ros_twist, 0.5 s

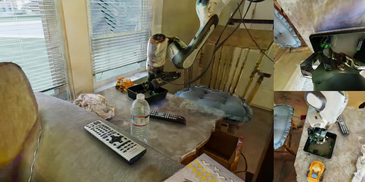R 677 -82 27, 20 -36 -91, 48 85 -23, 32. Camera 222 786 449, 50 -77 -40, -83 -55 2

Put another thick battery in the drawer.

twist: {linear: {x: 0.001, y: -0.001, z: -0.001}, angular: {x: 0.00, y: 0.00, z: 0.00}}
gripper: {position: 0.033}
